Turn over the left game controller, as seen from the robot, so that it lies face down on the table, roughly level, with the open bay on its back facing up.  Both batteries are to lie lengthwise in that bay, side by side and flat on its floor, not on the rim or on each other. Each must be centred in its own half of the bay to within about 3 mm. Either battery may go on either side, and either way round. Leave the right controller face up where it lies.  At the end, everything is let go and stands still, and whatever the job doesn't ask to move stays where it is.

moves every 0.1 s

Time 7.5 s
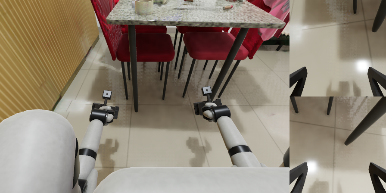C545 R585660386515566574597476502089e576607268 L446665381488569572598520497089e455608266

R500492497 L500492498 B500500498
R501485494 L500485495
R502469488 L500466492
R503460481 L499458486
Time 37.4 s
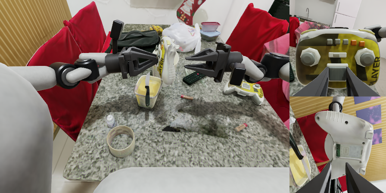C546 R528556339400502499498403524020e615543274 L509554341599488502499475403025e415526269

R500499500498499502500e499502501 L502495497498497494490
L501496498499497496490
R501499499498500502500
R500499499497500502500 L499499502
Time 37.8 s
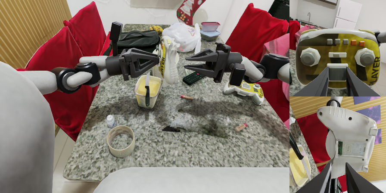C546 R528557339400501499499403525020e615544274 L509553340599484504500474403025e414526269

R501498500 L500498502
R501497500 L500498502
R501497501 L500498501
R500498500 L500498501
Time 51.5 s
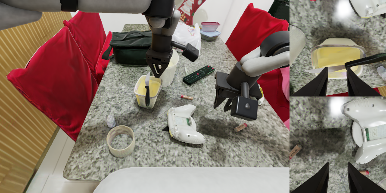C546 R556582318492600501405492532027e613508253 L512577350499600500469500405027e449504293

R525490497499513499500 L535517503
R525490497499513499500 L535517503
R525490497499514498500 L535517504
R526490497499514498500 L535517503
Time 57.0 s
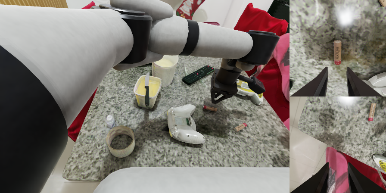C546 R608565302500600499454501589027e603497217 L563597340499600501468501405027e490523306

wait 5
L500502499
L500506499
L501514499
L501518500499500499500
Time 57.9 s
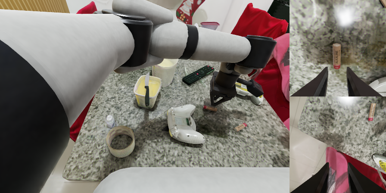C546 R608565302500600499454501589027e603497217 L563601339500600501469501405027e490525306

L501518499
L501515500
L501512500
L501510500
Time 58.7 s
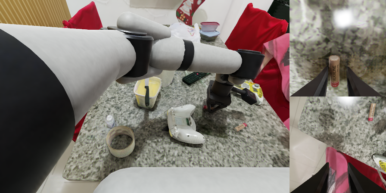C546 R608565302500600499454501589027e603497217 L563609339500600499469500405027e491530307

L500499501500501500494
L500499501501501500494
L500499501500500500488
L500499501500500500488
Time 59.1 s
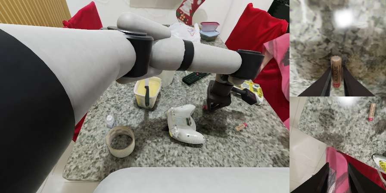C546 R608565302500600499454501589027e603497217 L563609339500600500468500405015e491530307

L500499500500500500490
L500499500500500500492
L500499500500500500495
L500499500500500500495
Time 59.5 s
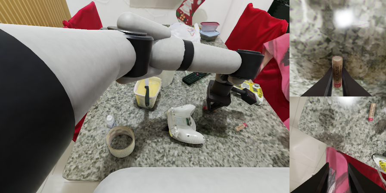C546 R608565302500600499454501589027e603497217 L563609339500600500468500405013e491530307

L500492499500500500504
L500485499
L498481498499499501500
L496479499499497502500
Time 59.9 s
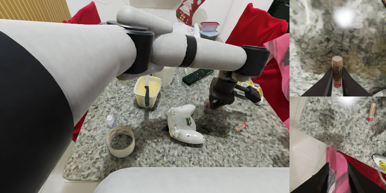C546 R608565302500600499454501589027e603497217 L564605338500600500468500405013e491527306

L489473496498495503500
L486465491497494503500
L476465486496492505500
L467470482495491506500
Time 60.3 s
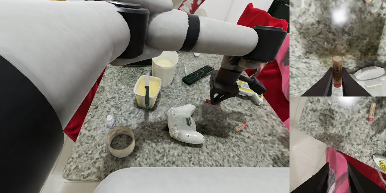C546 R608565302500600499454501589027e603497217 L557593333495600495476494403013e488520305

L464480481495491506500
L465487484496491505500
L467492483496491505500
L469494483496492505500
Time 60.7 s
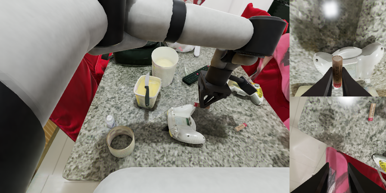C546 R608565302500600499454501589027e603497217 L545589325489599488488487402013e480515304

L472495485496493504500e486488496
L476497487497494504500e488488495
L480497494499495503500
L485500495499496502500
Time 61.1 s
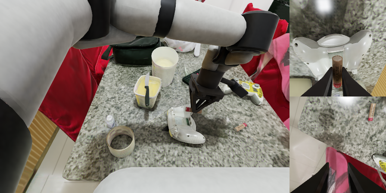C546 R608565302500600499454501589027e603497217 L537588320486597483496482402013e476512303

L487503496499497502500
L490504496499497502500e497495498
L491504496499498502500e499493497
L492502499500498501500
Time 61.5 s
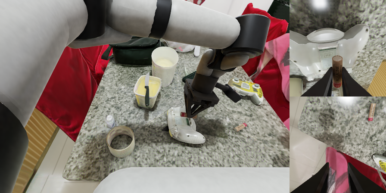C546 R608565302500600499454501589027e603497217 L533590318484597480499479402013e475512303

L496500502
L496502501e501493497
L497505500e503491496
L497504503
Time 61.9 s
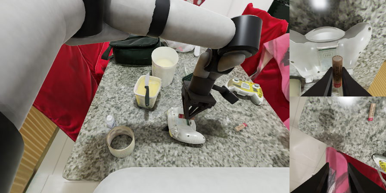C546 R608565302500600499454501589027e603497217 L532592318484597479500479402013e475510303

L499500503
hold
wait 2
L499501500499499501500
L499503499
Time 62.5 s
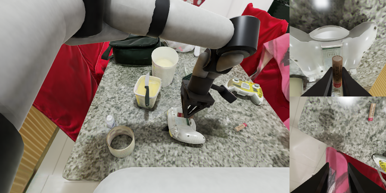C546 R608565302500600499454501589027e603497217 L531593319484597480501480402013e475511303

L498505498499498500500
L499506496
L499505496e505490495
L499503497499499500500e508485493
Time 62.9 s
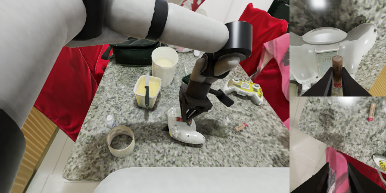C546 R608565302500600499454501589027e603497217 L531596316484596477502477403013e475511303

L499502503
L501501503
L502503500
L502504499e508490495
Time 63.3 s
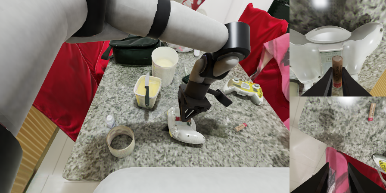C546 R608565302500600499454501589027e603497217 L530597317484596478503478402013e476509302

L502504499e510488493
L503501502
L504501502
L502502501
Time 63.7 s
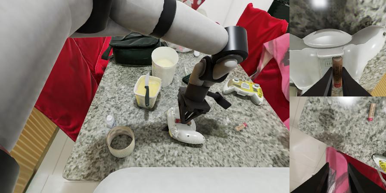C546 R608565302500600499454501589027e603497217 L531599317484596478503479402013e479507300

L501503501e506493496
L501503500e507492495
L500502501
L501502501
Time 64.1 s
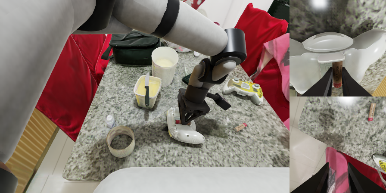C546 R608565302500600499454501589027e603497217 L531600317484596478503479402013e480506300

L500500500
L500500500
hold
hold
L500500500500500500514
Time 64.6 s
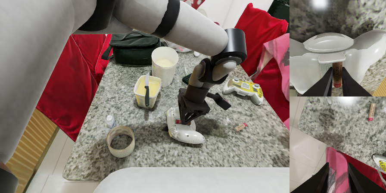C546 R608565302500600499454501589027e603497217 L531600317484596479503479402015e480506300

hold
hold
L501499500500500500492
L501499500500500500494
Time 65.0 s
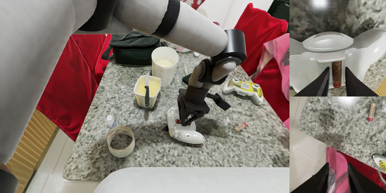C546 R608565302500600499454501589027e603497217 L531601317484596479503479402020e480506300

L501499500500500500495
hold
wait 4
L500495501
L501492501
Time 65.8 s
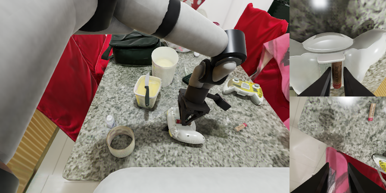C546 R608565302500600499454501589027e603497217 L531600317484596478503478402018e481506299

L501487502
L501484503
L501480504500500500510
L500478502500500500510
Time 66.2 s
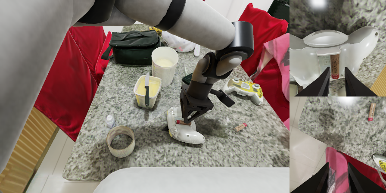C546 R608565302500600499454501589027e603497217 L532595317483596477503477403024e481503298

L499484502501499500507e500486491
L499492502
L500497500
L498499501
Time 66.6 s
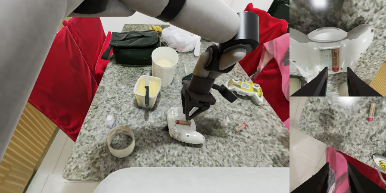C546 R608565302500600499454501589027e603497217 L532592318484596478503478402027e482500296

L498498501
L499498501
hold
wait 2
R495504503 L495497496500501499512
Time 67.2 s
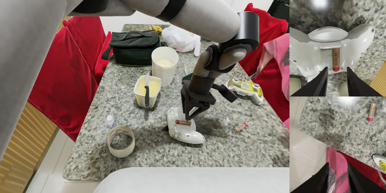C546 R608565302500600499454500589027e603497217 L532592318484596479503479402030e481500295

R490509505 L490495492500502498512
R483517510 L481491484501502496508
R478524512 L476488482502503495500
R478522511 L478488485501502496500
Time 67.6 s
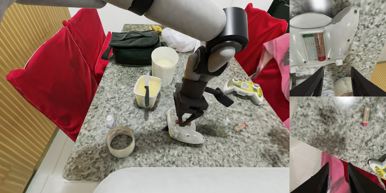C546 R602571306500600500455500589027e605497220 L525589311488597479498479402039e470496292

R479521511 L478488486502502496500
R478522513 L476488481502503495500
R474527513 L472487478502503495500
R482517508 L482490490502501497500
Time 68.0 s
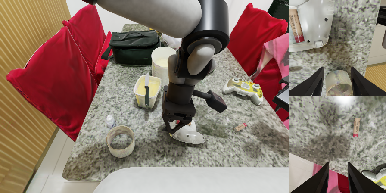C546 R593580311500600499454500589027e608499227 L516585303493598481493481402039e458491284

R484517508 L482490489502501497500
R482521512 L479488483502503495500
R476526512 L473487479502502495500
R482517506 L483490490502501497500
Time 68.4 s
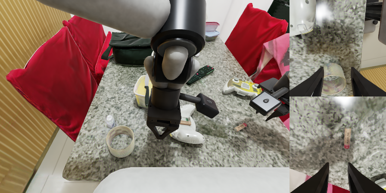C546 R586587315500600499454500589027e611502234 L508582297498599484489484402039e447488274

R489512504 L486492491501501498500
R493513504 L487492489501502497500
R493515503 L485492487
R492512502 L488493491501501498500
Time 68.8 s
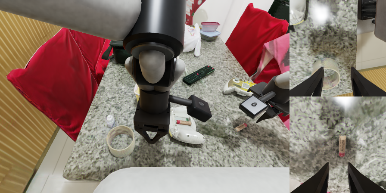C546 R584592316500600499455500589027e612504238 L503579293501599485486486402039e441487265

R494509503 L491495492
R495507502 L493496494500501498500e497493477
R497506501 L494496496e500491477
R499505500 L494494497
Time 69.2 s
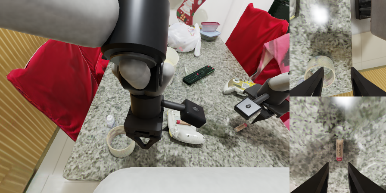C546 R582594317500600499454500589027e613505241 L500579290503599485485485402039e439485257

R500506500 L495494497501501499500
R500506500 L495496496
R499505500 L495497495e500495482
R500503500 L497498497e503495487
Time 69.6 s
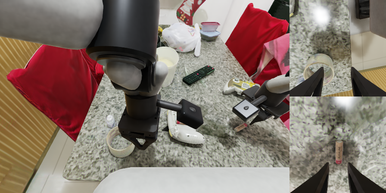C546 R582596317499600499454500589027e613506241 L498578289503599486483487402039e438485252

L499497501
L501498501
hold
L501498499
hold
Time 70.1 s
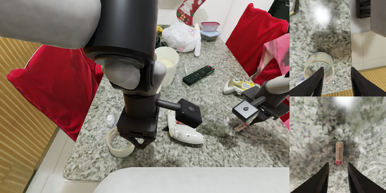C546 R582597317500600499454500589027e613506242 L498578290503599486484487402039e438484250

hold
hold
R501503501
R501506501500501499500
R502513501
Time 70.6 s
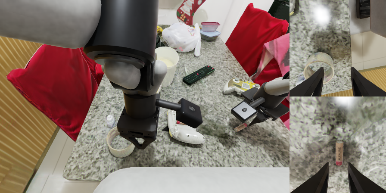C546 R582599317500600500455501589027e614507243 L498577290503599486483487402039e438484250

R502517502500502500500
R501517502
R500514501
R500511501
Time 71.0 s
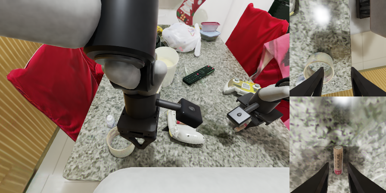C546 R583605318500600500456500590027e614509246 L498577290503599486483487402039e438484250

R500510500
R500507500
R499505500
hold
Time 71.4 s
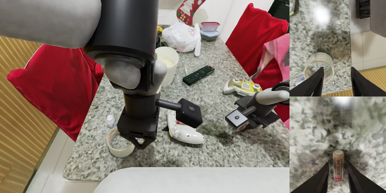C546 R583608318500600499456501590027e615511247 L498577289503599486483487402039e438484250

hold
R500499500500500500494
R500499500500500500494
R500498500500500500488
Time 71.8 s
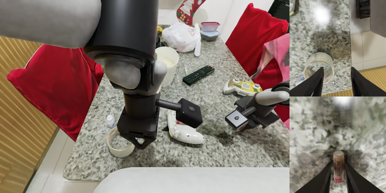C546 R583608318500600499456501590019e615511247 L498577289503599486483487402039e438484250

R500499500500500500488
R500499500500500500490
R500499500500500500492
R500499500500500500495
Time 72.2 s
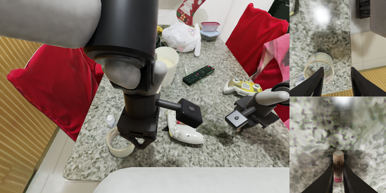C546 R583608318500600499456501590013e615511247 L498577289503599486483487402039e438484250

R500499500500500500495
R500492500500500500504
R500485500
R497481500499501500500
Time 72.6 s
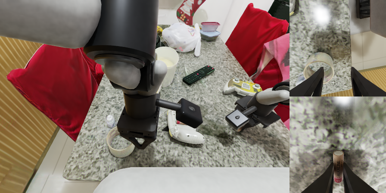C546 R583607318500600498457502590013e615510247 L498577289503599486483487402039e438484250

R494479502499502500500
R482477503497504501500
R473474502495507501500
R464476504494507502500
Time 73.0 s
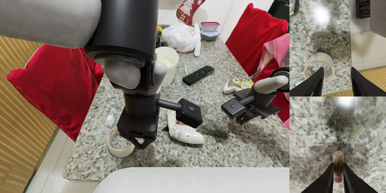C546 R577599318500600493465506593013e614509248 L498577289503599486483487402039e438484250

R460482503494506503500
R463487502494505502500e493498523
R462487501494505502500e491496525
R463484505495506501500
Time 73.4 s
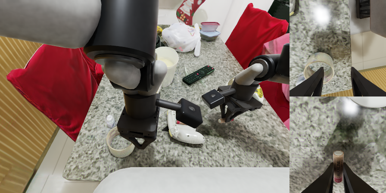C546 R563595318496599484474514596013e612510258 L498577289503599486483487402039e438484250

R461484507496506502500
R460489500494506502500
R460489500493507502500
R461488501494506502500
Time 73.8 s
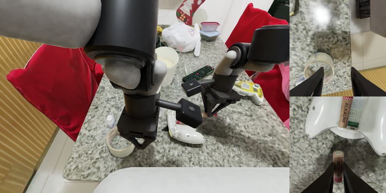C546 R548591320492597478484521597013e609513270 L498577289503599486483487402039e438484250

R464491501494506502500
R468493500494505502500
R473495500495504502500e486500522
R478496499496503502500e488498516
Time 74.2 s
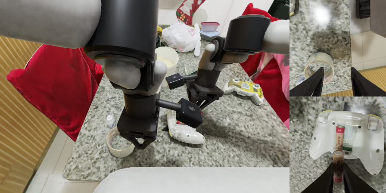C546 R537590320488595471491528596013e604515279 L498577289503599486483487402039e438484250

R484498500498503501500
R487500500498502501500
R489501501498502501500
R490502500
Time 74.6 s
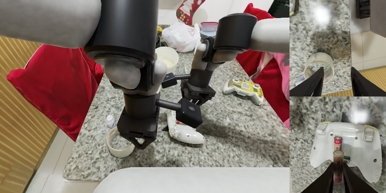C546 R533590320487594470494530595013e601516283 L498577289503599486483487402039e438484250

R491502499498501501500
R493503499
R496504500
R497504499
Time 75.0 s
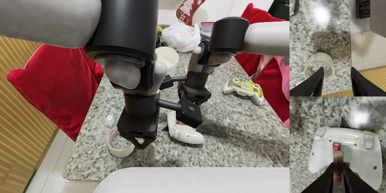C546 R531592320487594469495531595013e600518285 L498577289503599486483487402039e438484250

R498502500
hold
hold
R499498499
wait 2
R499501500500501500500
